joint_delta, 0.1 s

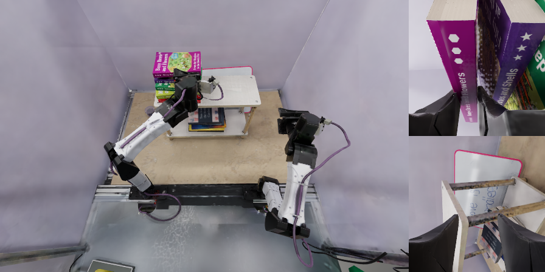R joints -15 44 65 -42 -1 75, 263 -339 356, 90 -24 -37, -41 -16 -90, 48. L joints -50 92 103 -15 -56 86, 387 108 481, 99 12 -6, -5 -2 -100, 21. Camera -176 -3 952, 49 1 -87, 0 -100 -1

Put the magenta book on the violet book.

R500500500500500500499 L501495497490495501479
